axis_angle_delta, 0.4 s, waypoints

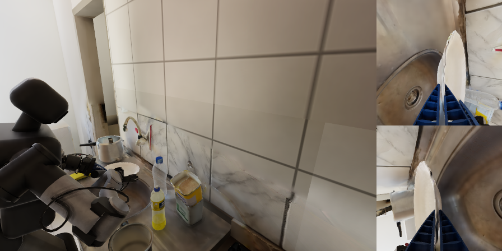R 365 62 80, 54 68 -49, -26 -41 -87, 6. L 319 212 83, 83 -24 -51, 46 -23 86, 6. Camera 16 -883 698, 66 69 -30, 73 -69 0

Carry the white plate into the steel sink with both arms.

right position: -7.8 -8.4 -6.5; rotation: -0.17 0.74 -0.65 24.0; gripper: 0.0
left position: -3.5 -7.7 -6.7; rotation: -0.17 0.75 -0.63 23.9; gripper: 0.0
